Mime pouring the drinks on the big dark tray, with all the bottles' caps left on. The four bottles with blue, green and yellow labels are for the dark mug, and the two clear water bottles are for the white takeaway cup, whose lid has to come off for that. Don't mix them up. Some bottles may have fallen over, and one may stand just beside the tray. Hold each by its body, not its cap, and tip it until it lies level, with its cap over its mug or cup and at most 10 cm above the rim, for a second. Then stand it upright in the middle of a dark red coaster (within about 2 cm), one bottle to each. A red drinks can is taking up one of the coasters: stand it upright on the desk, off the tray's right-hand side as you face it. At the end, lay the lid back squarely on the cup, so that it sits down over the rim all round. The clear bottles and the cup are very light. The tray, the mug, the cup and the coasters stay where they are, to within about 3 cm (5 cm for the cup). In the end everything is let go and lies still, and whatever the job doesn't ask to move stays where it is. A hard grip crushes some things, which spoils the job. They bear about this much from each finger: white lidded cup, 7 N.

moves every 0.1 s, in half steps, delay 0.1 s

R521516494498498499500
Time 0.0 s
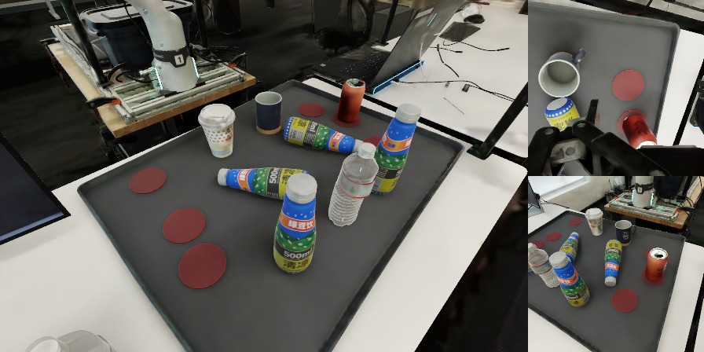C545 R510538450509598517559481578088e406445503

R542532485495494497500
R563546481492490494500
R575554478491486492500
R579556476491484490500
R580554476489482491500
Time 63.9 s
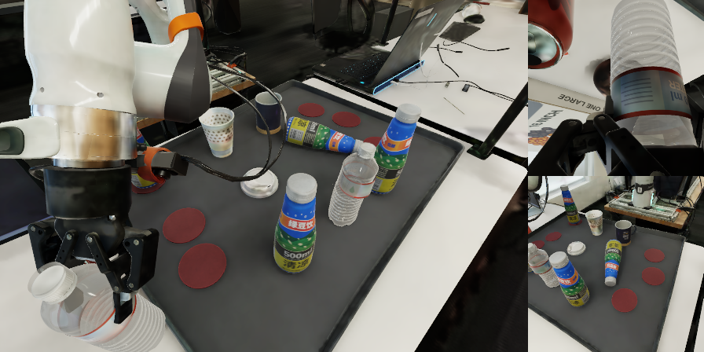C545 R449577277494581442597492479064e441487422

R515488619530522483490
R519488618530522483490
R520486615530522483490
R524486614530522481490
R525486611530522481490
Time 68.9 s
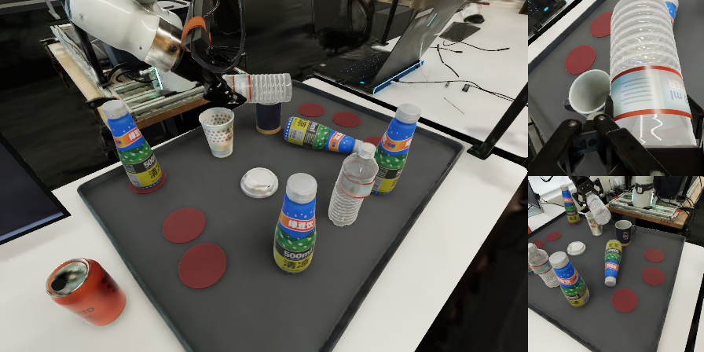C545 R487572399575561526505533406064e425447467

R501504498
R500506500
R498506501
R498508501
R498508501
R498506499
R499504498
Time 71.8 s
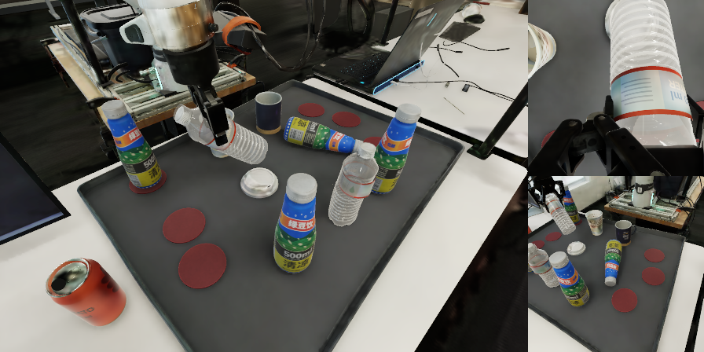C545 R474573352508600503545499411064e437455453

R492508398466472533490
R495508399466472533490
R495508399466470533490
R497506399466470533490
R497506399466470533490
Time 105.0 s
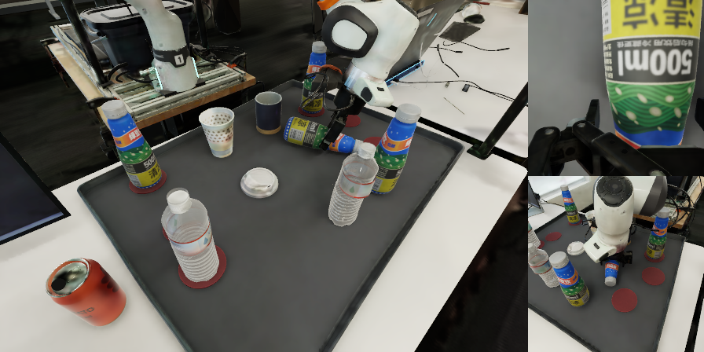C545 R540613398467594501535511593088e474484447

R499494502
R499496502
hold
hold
hold
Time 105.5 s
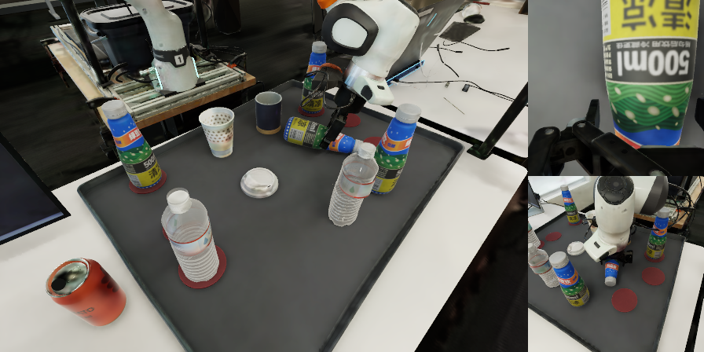C545 R540613398467594501535512593088e473483447

hold
hold
R500500500500500500460
R500500500500500500460
R500500500500500500460
R502500499500500500460
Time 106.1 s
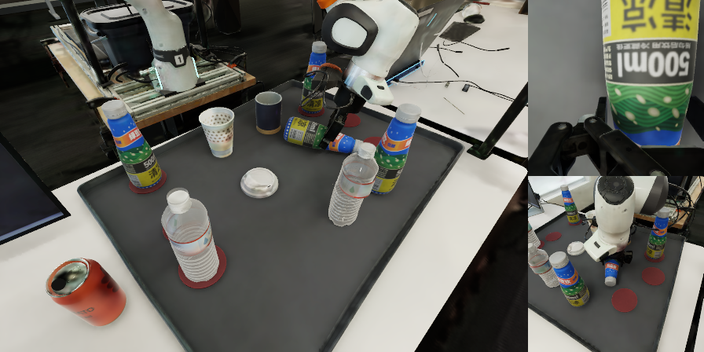C545 R540613398467594501535512593070e473483447

R502500499500500500460
R502500499500500500460
R502500499500500500460
R502500499500500500460
R502500499
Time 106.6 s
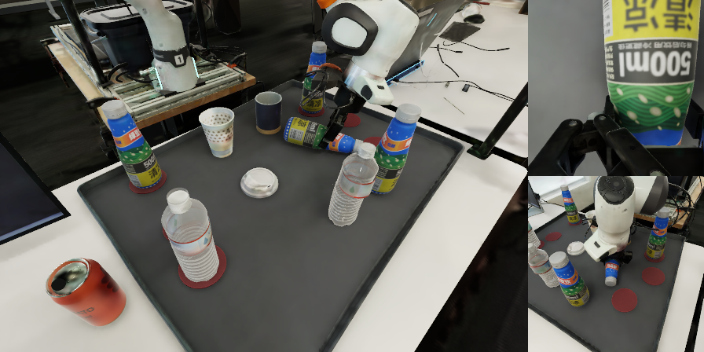C545 R540613398467594500535512593063e473483447

R502500499
R502500499
R502500499
R499454498502498499490
R497406497502494501490
R476386489509480503490
R453382483517464507490
R434404482523454508490
R422428484528450508490
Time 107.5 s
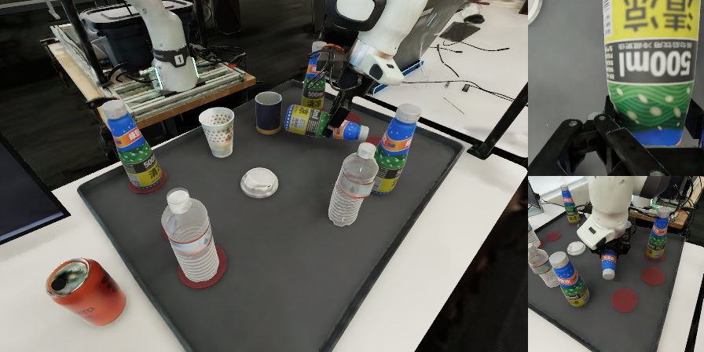C545 R539599395466594498526511596063e470477449

R414448492530448510490
R415458501530446510490
R417462508530446510490
R418462512528444510490
R419464514528444508490
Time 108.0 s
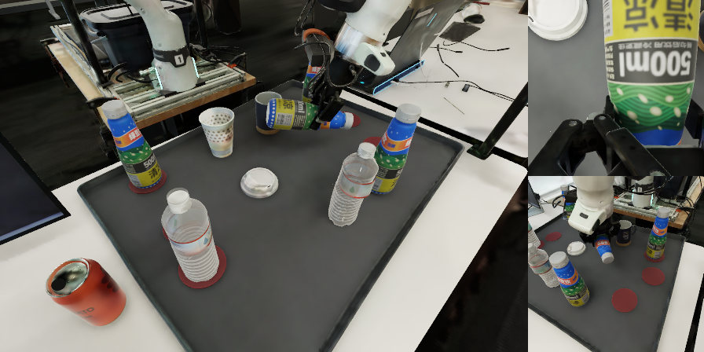C545 R526590392462592501495496600063e463470450

R419464516528444508490
R418466518528444508490
R420464520526444509490
R423464521526442509490
R425464522526442509490
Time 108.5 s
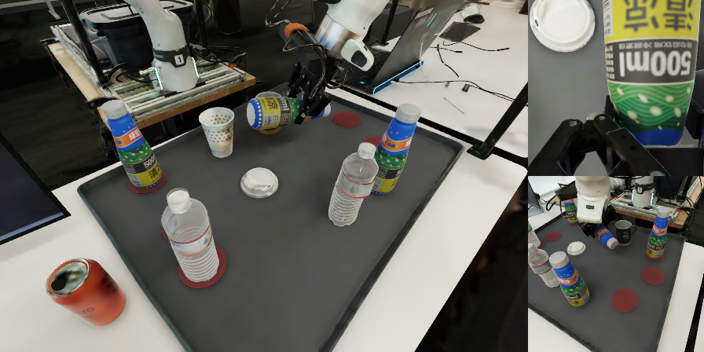C545 R513586393457590501463481591063e456464452

R426462526526444509490
R428462526526444509490
R431460529526444509490
R436460530526444509490
R451466523519458507490
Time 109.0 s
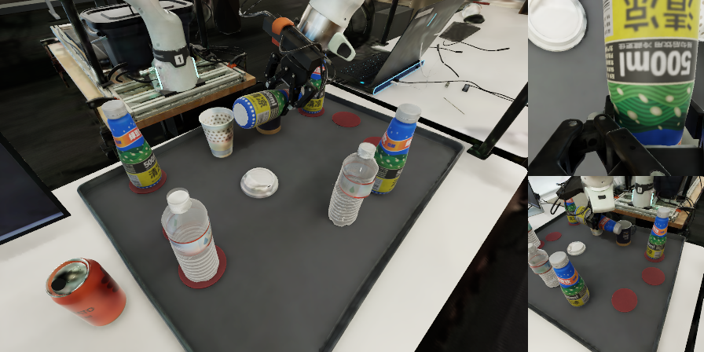C545 R502582397453588499437467570063e451459456

R454468522517462507490
R460472518516466506490
R462474518516466506490
R467474514514472504490
R470478511512474505490
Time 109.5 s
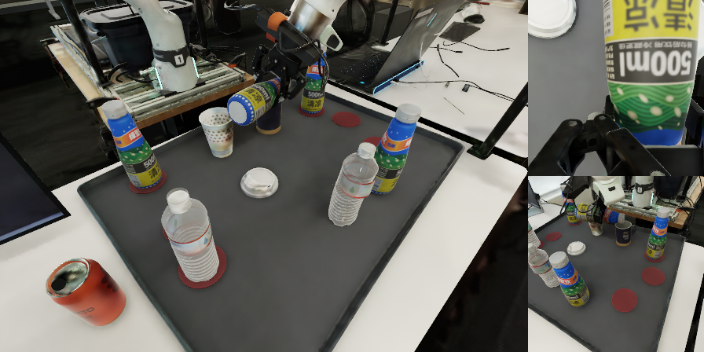C545 R496579401451587497425459552063e447455461

R474480510512476505490
R474484510512476505490
R476484509512476505490
R476484509509478503490
R483484505507482502490
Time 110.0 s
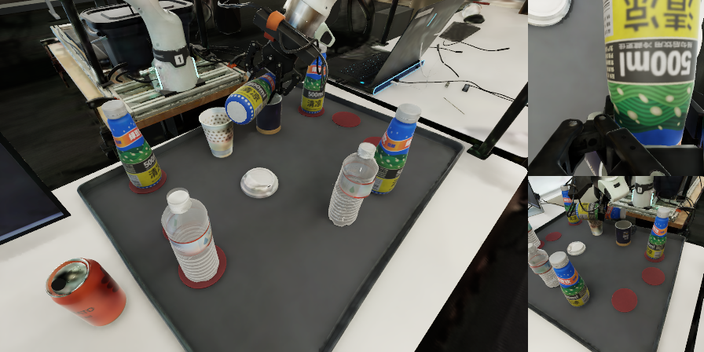C545 R493578403449586496420455540063e445453463

R488486502504488501490
R491486498504490501490
R494488495504492501490
R494490495504494499490
R496490495502494499490
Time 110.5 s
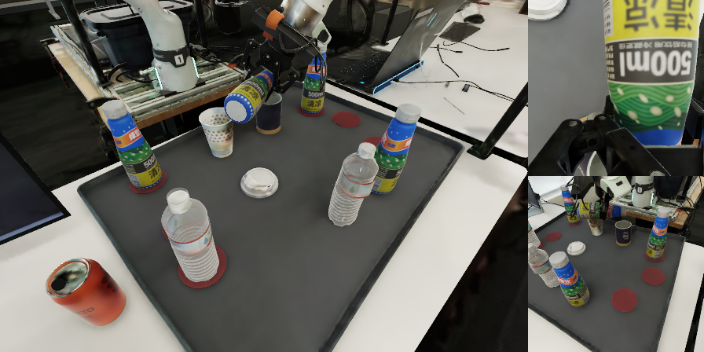C545 R491577404449586495419453536063e444452464

R496490495
R497492497
R498496501
hold
hold
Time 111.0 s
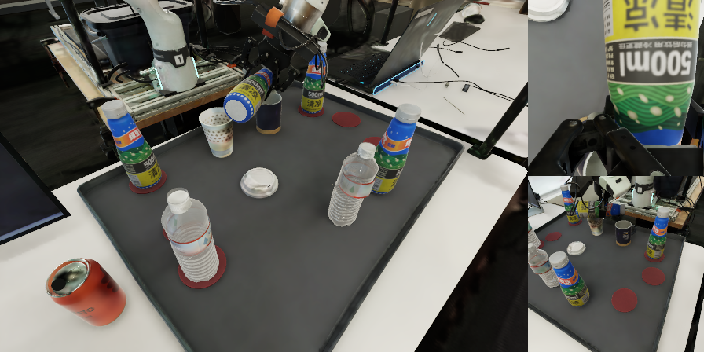C545 R491576404449586495418454534063e443452465

hold
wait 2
R523490508510504493490
R546482515520508484490
R575482526534514473490
R592486529541518469490
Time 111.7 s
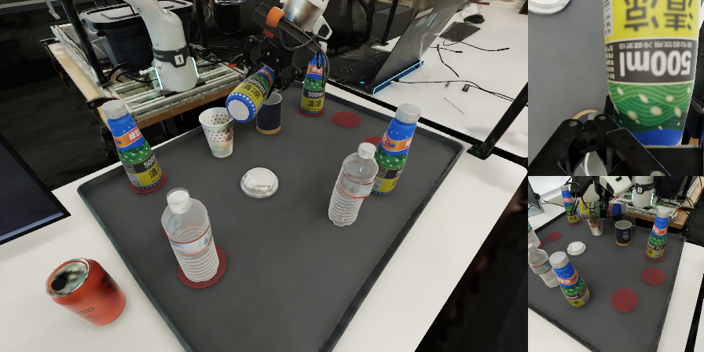C545 R493575405452588499417455533063e443452464

R599492531545518468490
R605502531547518467490
R608510534548518467490
R610512534548518467490
R610512534550518464490
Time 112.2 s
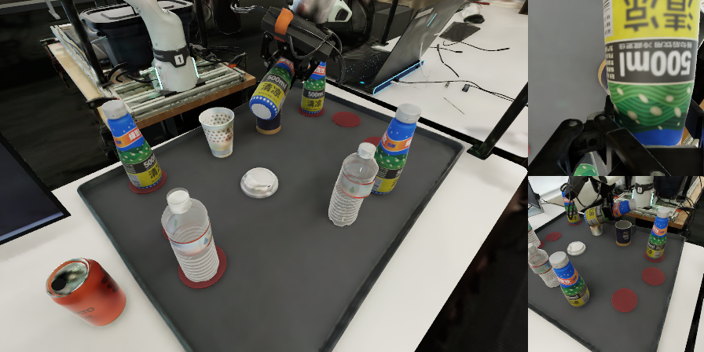C545 R509573412473593525412466532063e444454460

R612510533550518464490
R610508534550516464490
R610506534550516464490
R611504536550516464490
R611502536550518464490
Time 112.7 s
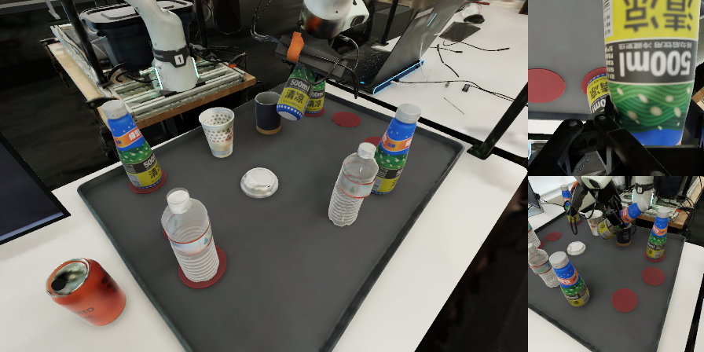C545 R526574419496586550408477533063e446459451

R609502536550518464490
R609500536550518464490
R607500537550516464490
R607500537550516464490
R607500535552516464490
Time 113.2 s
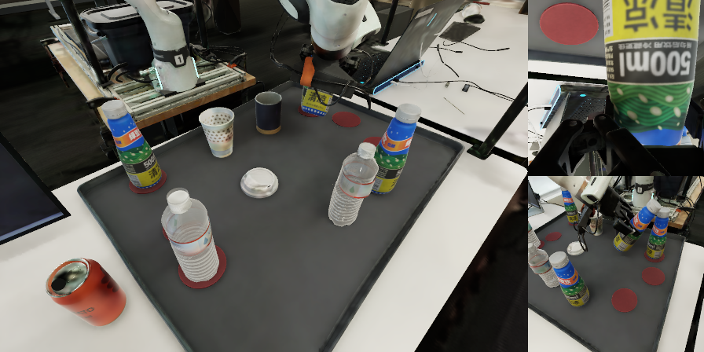C545 R543574427519568570408488537063e448467442

R607500535551518462490
R605500535551518462490
R602502532549518462490
R577504519538514472490
R564520512532512476490
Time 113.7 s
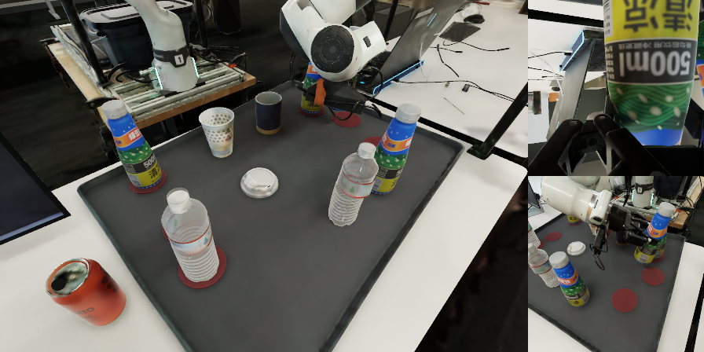C545 R560574435538542583410496543063e450478432

R556530504529512479490
R549534502528512481490
R537538499521510485490
R529538493516508491490
R522534491511506495490
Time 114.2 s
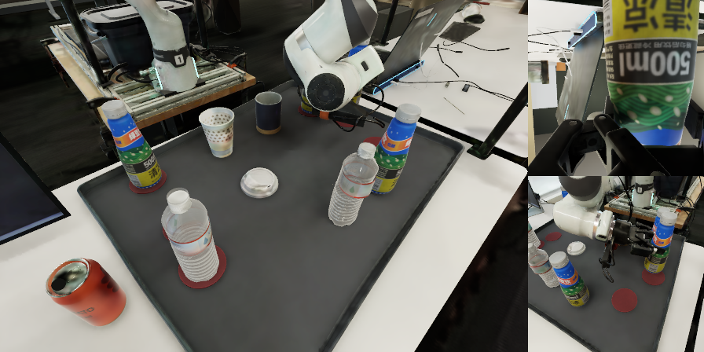C545 R566579438544527585411500546063e452487426

R520530490509506495490
R519528492507506496490
R517528495506504498490
R517530495506504498490
R515532495506504498490
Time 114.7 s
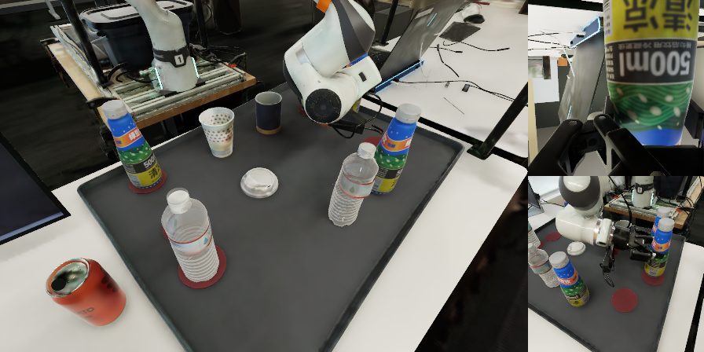C545 R566582438546524586412500547063e453492424

R515530495504504499490
R513526496
R513522496
R513520496
R513520496
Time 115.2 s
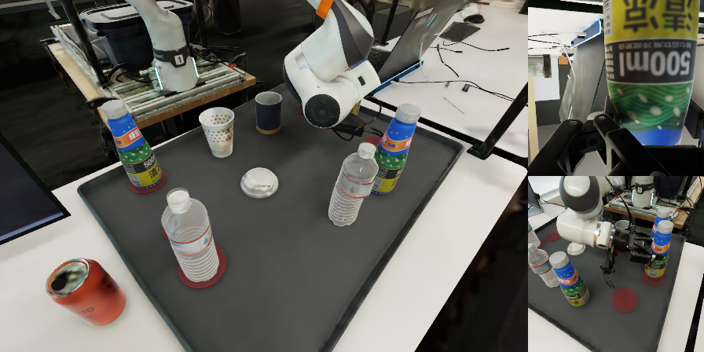C545 R567584438546523586412501547063e453493423

R513520496
R513520496
R511516497
R510510499
R506504498
hold
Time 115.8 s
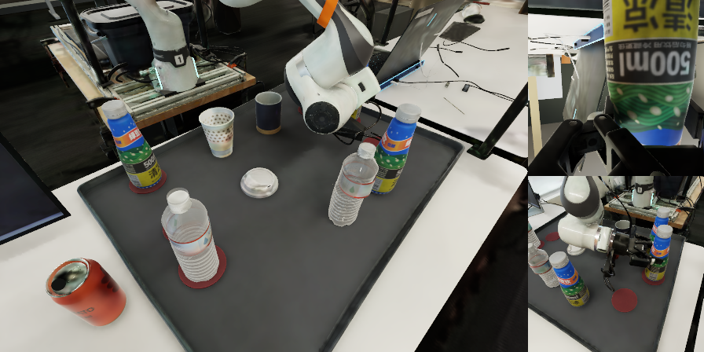C545 R568587437547522585412500548063e454496423

hold
R498496499
R496498501
R494498502
R494498502
R495498504
R495496504
R495496504
R495496504501500502526
